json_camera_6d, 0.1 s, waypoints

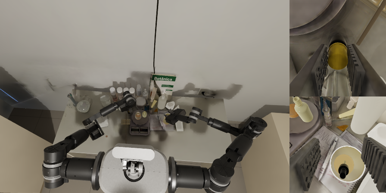R 186 141 1349, -44 -7 89, 76 -55 33, 45. L -144 124 1496, -2 50 86, -87 42 -26, 21. Camera 1415, 1 -50 -86
{"right": {"position": [0.186, 0.141, 1.349], "rotation": [-0.470, -0.830, -0.301, 0.764, -0.553, 0.333], "gripper": 0.045}, "left": {"position": [-0.144, 0.124, 1.496], "rotation": [0.493, 0.756, -0.431, -0.870, 0.417, -0.264], "gripper": 0.021}}

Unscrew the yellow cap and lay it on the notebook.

{"right": {"position": [0.186, 0.141, 1.349], "rotation": [-0.469, -0.831, -0.300, 0.765, -0.552, 0.333], "gripper": 0.045}, "left": {"position": [-0.144, 0.125, 1.488], "rotation": [0.498, 0.753, -0.430, -0.867, 0.423, -0.262], "gripper": 0.009}}
